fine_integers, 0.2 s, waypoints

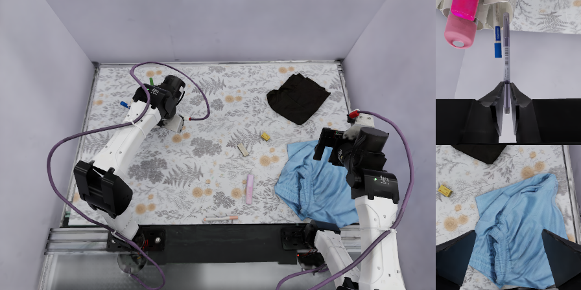R 263 -351 189, 71 -12 -69, -17 -98 -1, 93. L 406 281 207, 35 53 -77, -93 30 -22, 9. Camera 4 9 896, 37 0 -93, -1 -100 -1
26266,-35070,18856,28190,-2483,12112,9303,40572,28063,20681,-15244,19459,2787,867

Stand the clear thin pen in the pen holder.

26273,-35073,18866,28184,-2476,12143,9302,41233,27798,18411,-15157,18775,2631,0
